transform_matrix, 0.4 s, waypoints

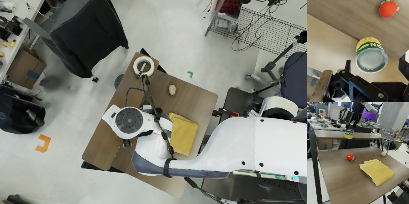R 778 180 198, 17 10 -98, -49 87 0, 90. Camera 643 166 949, 9 -21 -97, -92 -38 0
matrix: -0.853 -0.493 0.169 0.778 -0.483 0.870 0.099 0.180 -0.196 0.003 -0.981 0.198; gripper: 0.090

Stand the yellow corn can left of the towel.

matrix: -0.848 -0.499 0.178 0.786 -0.487 0.867 0.107 0.181 -0.207 0.004 -0.978 0.164
